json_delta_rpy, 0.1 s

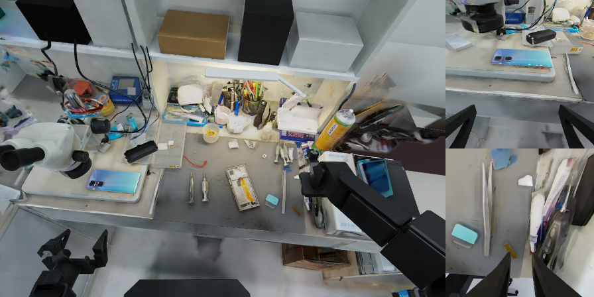R 532 -406 75, 7 -1 -100, 2 -100 1, 24. L 394 243 84, 93 -2 -37, -1 -100 2, 99. Base. Camera 270 -91 754, 52 -5 -85, 0 -100 6

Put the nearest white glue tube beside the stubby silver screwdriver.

{"right": {"position": {"x": -3.1, "y": -5.0, "z": -8.5}, "rotation": {"roll": 0.3, "pitch": 0.6, "yaw": 0.1}}}
